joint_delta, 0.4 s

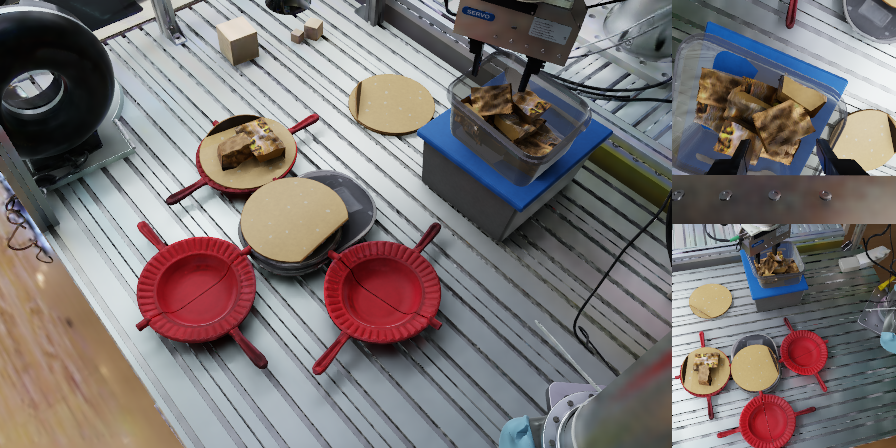R joints -34 -90 90 -90 -90 213, 463 -181 222, 0 0 -100, 92 40 0, 57. Camera 141 399 729, 44 -39 -81, -65 -76 2

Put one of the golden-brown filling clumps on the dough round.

R500500509492500500501
